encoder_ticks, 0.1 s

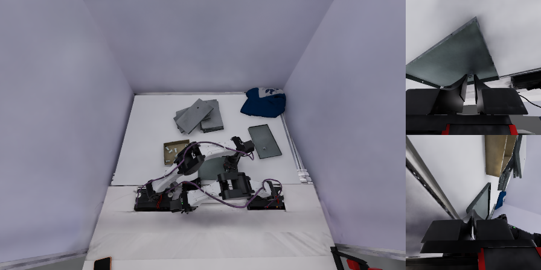R joints 98 133 88 -55 57 19, 83 66 22, 83 3 -55, 55 -11 83, 0. L joints -68 138 117 -70 1 -42, 138 -112 28, -2 1 -100, -45 -89 0, 18. Camera -167 40 969, 50 -1 -87, -1 -100 0
3159,3559,3054,1418,2693,2265,0,1269,3619,3381,1252,2054,1570,18

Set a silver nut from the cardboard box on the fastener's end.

3159,3559,3054,1417,2693,2265,0,1255,3649,3427,1241,2050,1760,0
